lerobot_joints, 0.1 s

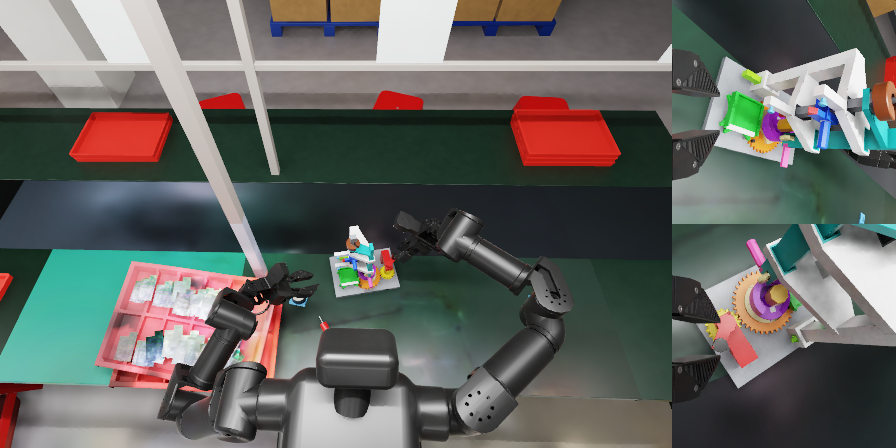R joints -93 -54 94 -101 -56 54 37, 525 -170 159, 15 37 -92, 94 -35 2, 31. L joints 4 41 1 -140 11 58 -50, 408 133 163, 45 -64 -62, -86 -50 -10, 33. Camera -89 12 1319, 53 3 -85, 3 -100 -2
{"right_j1.pos": -92.8, "right_j2.pos": -53.8, "right_j3.pos": 93.8, "right_j4.pos": -100.8, "right_j5.pos": -56.3, "right_j6.pos": 54.3, "right_j7.pos": 37.5, "right_grip.pos": 29, "left_j1.pos": 3.7, "left_j2.pos": 41.1, "left_j3.pos": 1.1, "left_j4.pos": -140.3, "left_j5.pos": 10.6, "left_j6.pos": 57.6, "left_j7.pos": -49.8, "left_grip.pos": 30}

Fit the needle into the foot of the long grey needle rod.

{"right_j1.pos": -87.9, "right_j2.pos": -68.8, "right_j3.pos": 90.8, "right_j4.pos": -111.5, "right_j5.pos": -61.9, "right_j6.pos": 46.4, "right_j7.pos": 29.5, "right_grip.pos": 30, "left_j1.pos": -0.4, "left_j2.pos": 47.9, "left_j3.pos": -5.2, "left_j4.pos": -140.0, "left_j5.pos": 8.1, "left_j6.pos": 55.4, "left_j7.pos": -52.4, "left_grip.pos": 35}
